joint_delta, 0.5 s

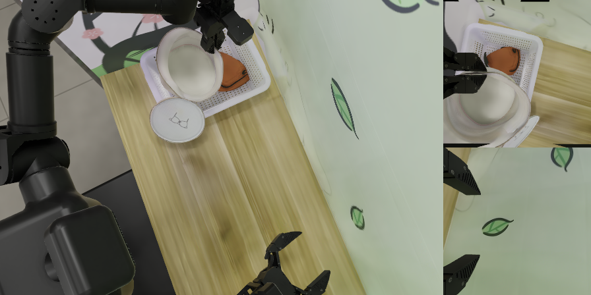R joints 6 -8 -12 -158 -18 73 4, 485 -230 267, 95 16 -27, 17 -99 0, 108. L joints -137 50 -143 -86 39 31 -77, 486 373 233, -7 -5 -100, -98 -19 8, 6. Camera 316 -38 1243, 7 14 -99, 90 -44 0

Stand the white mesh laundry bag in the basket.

L553505502489510500564494
